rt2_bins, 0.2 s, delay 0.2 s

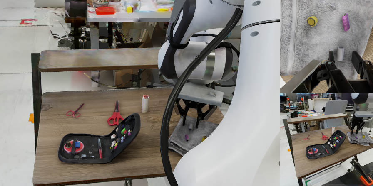R 593 -69 42, 1 0 -100, 34 94 0, 37. Camera -254 204 704, 83 -10 -54, -9 -99 5

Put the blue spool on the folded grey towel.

0 124 148 142 128 128 108 148
